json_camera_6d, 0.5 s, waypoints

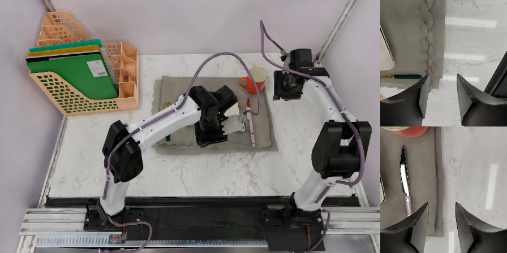R 340 -112 985, 0 -4 100, 100 0 0, 39. L 46 45 906, 20 45 87, 8 88 -47, 39. Camera 950, -2 -49 -87
{"right": {"position": [0.340, -0.112, 0.985], "rotation": [-0.003, -0.999, -0.035, 1.000, -0.003, 0.001], "gripper": 0.039}, "left": {"position": [0.046, 0.045, 0.906], "rotation": [0.977, -0.166, -0.134, 0.084, 0.877, -0.474], "gripper": 0.039}}

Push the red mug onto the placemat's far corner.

{"right": {"position": [0.359, -0.076, 0.940], "rotation": [-0.027, -1.000, -0.002, 0.999, -0.027, -0.020], "gripper": 0.039}, "left": {"position": [-0.019, 0.043, 0.886], "rotation": [0.970, -0.212, -0.117, 0.134, 0.871, -0.472], "gripper": 0.039}}
